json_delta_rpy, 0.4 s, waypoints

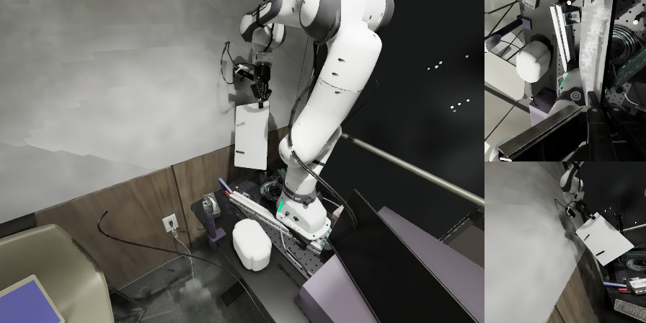R 330 -72 387, -47 36 -81, 9 -89 -45, 4. Camera -309 501 732, 64 -47 -61, -59 -81 0

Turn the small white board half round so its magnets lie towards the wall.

{"arm": {"position": {"x": -13.4, "y": -41.3, "z": -101.4}, "rotation": {"roll": 29.2, "pitch": 4.5, "yaw": -15.8}, "grip": 0.00}}
